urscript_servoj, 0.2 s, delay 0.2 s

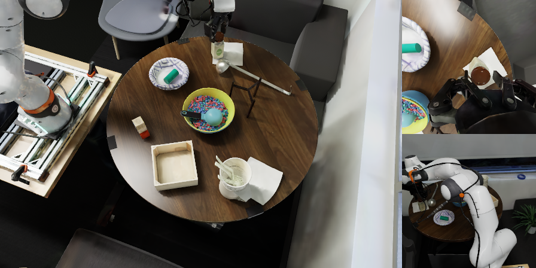R joints 34 30 9 -84 -5 113 64, 526 462 104, -1 0 -100, 35 94 0, 61. Camera 738 -277 817, -15 41 -90, 93 36 1
servoj([0.5975, 0.5163, 0.1562, -1.4640, -0.0957, 1.9720, 1.1216])
rq_move(77)

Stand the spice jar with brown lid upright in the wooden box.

servoj([0.5934, 0.5053, 0.1549, -1.4784, -0.0944, 1.9771, 1.1232])
rq_move(244)
